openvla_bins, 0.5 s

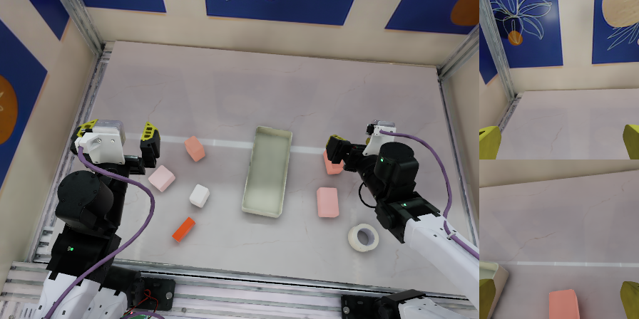R 281 -48 739, -10 -63 77, 98 7 19, 88. L -228 -66 577, 0 -89 46, 100 4 9, 90. Camera 802, 1 -39 -92

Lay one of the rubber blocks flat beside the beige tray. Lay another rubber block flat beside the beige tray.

71 133 137 126 120 86 217 140 122 159 105 121 156 232
